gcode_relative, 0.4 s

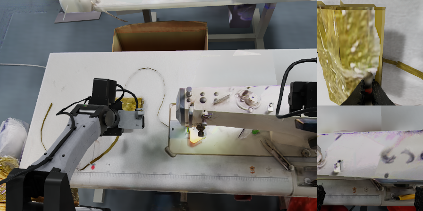R 272 -278 314, 45 -1 -89, -3 -100 -1, 94. L 325 216 68, 36 2 -93, -93 -1 -36, 9. Camera 0 -6 864, 42 10 -90, 5 -99 -9

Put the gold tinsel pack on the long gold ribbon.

T2 G91 G1 X-1.2 Y-0.3 Z-11.7 A0.0 B0.0 C0.0 S0.0
